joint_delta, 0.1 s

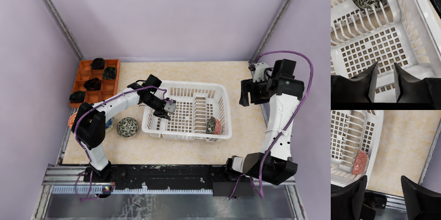R joints -20 73 87 -74 -19 -25, 265 -354 277, 55 15 -82, 19 -98 -4, 66. L joints -36 104 79 -42 50 72, 261 -22 139, -26 -77 -58, -90 41 -14, 29. Camera -154 -17 947, 48 3 -87, 0 -100 -3

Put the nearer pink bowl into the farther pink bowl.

R500500500500500500501 L477569557590555458501
